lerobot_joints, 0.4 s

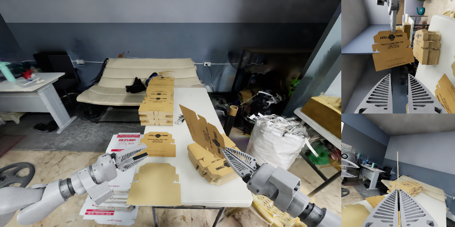R joints -107 -32 18 -123 18 29 26, 389 -181 299, 80 60 0, 57 -76 30, 1. L joints 92 83 4 -110 45 -22 43, 408 132 271, 56 -83 -1, 0 1 -100, 41. Base. Camera 52 25 716, 81 0 -59, 0 -100 0
{"right_j1.pos": -107.2, "right_j2.pos": -31.6, "right_j3.pos": 18.1, "right_j4.pos": -123.4, "right_j5.pos": 17.9, "right_j6.pos": 28.7, "right_j7.pos": 26.1, "right_grip.pos": 1, "left_j1.pos": 91.7, "left_j2.pos": 83.1, "left_j3.pos": 3.7, "left_j4.pos": -109.8, "left_j5.pos": 45.3, "left_j6.pos": -21.8, "left_j7.pos": 43.3, "left_grip.pos": 34, "forward.pos": 0.0, "left.pos": 0.0, "turn_left.pos": 0.0}

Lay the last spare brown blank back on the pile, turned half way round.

{"right_j1.pos": -98.6, "right_j2.pos": -31.2, "right_j3.pos": 19.1, "right_j4.pos": -117.4, "right_j5.pos": -4.0, "right_j6.pos": 40.7, "right_j7.pos": 24.1, "right_grip.pos": 0, "left_j1.pos": 92.6, "left_j2.pos": 77.9, "left_j3.pos": 0.5, "left_j4.pos": -109.0, "left_j5.pos": 48.0, "left_j6.pos": -25.6, "left_j7.pos": 40.7, "left_grip.pos": 35, "forward.pos": 0.0, "left.pos": -0.1, "turn_left.pos": 0.0}
